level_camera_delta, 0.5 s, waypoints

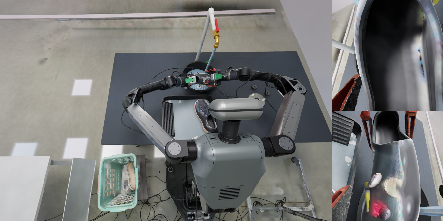R 291 878 576, -79 56 25, -6 -48 88, 90. L 174 929 593, 63 61 47, 14 51 -85, 65. Camera 1166, 0 93 36, 100 0 0

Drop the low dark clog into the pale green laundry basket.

R515488497500500500501 L489495499500500499459
